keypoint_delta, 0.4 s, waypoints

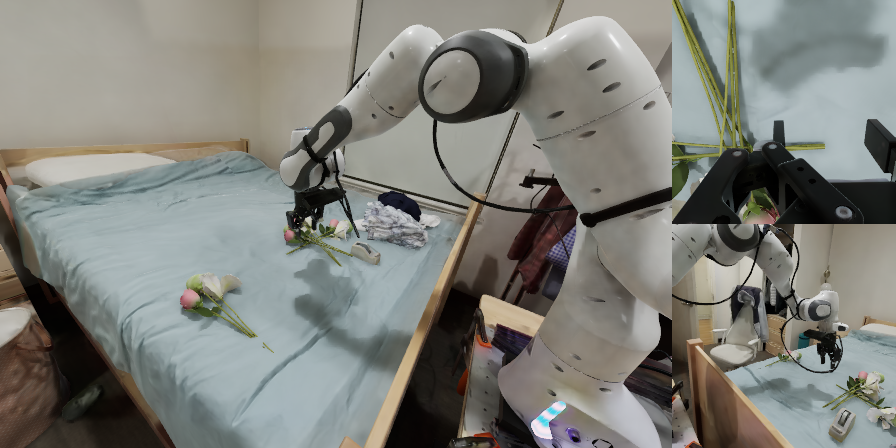R -65 396 781, 4 99 14, -74 13 -66, 63. Camera 537, 4 42 91, 100 -10 0

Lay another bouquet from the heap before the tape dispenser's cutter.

R520503595517489515506504518
